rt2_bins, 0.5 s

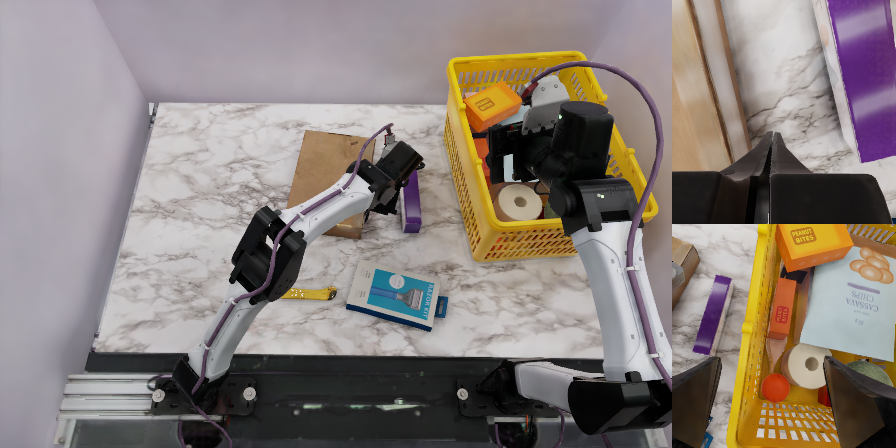R 366 -273 336, 87 11 -49, 20 -97 15, 81. L 418 -62 59, 52 -14 -84, -30 -95 -3, 0. Camera -131 38 983, 48 0 -88, 0 -100 0

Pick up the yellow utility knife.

0 128 128 128 128 128 128 0 115 152 124 129 130 117 255
